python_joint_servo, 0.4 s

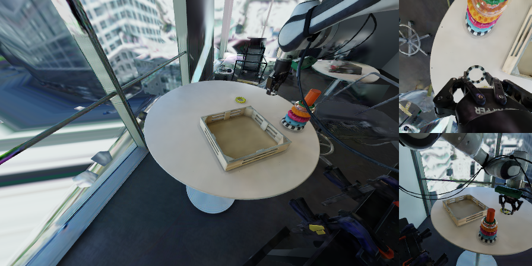R joints -10 53 -7 -70 4 122 -19, 722 -203 107, -4 -4 -100, -7 100 -3, 59. Camera 348 471 446, 61 -34 -72, -48 -88 1
arm.servo_j([-0.178, 0.927, -0.122, -1.228, 0.071, 2.124, -0.327])
arm.gripper.move(0.059)

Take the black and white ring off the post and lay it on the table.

arm.servo_j([-0.210, 1.049, -0.088, -1.159, 0.108, 2.202, -0.339])
arm.gripper.move(0.019)
